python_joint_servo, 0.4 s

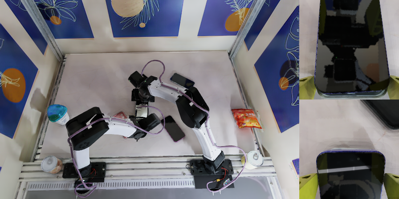R joints 44 127 101 -44 7 43, 380 27 41, 31 14 -94, 1 -99 -14, 71. L joints -61 107 50 -6 -40 -49, 273 31 15, 72 1 -69, -2 -100 -3, 75. Camera -168 -15 952, 51 0 -86, -2 -100 -1
right.servo_j([0.764, 2.223, 1.756, -0.772, 0.118, 0.759])
right.gripper.move(0.071)
left.servo_j([-1.067, 1.870, 0.870, -0.109, -0.692, -0.852])
left.gripper.move(0.075)

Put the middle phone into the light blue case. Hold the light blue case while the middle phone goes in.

right.servo_j([0.778, 2.219, 1.716, -0.778, 0.121, 0.790])
right.gripper.move(0.056)
left.servo_j([-1.064, 1.878, 0.873, -0.064, -0.677, -0.844])
left.gripper.move(0.060)
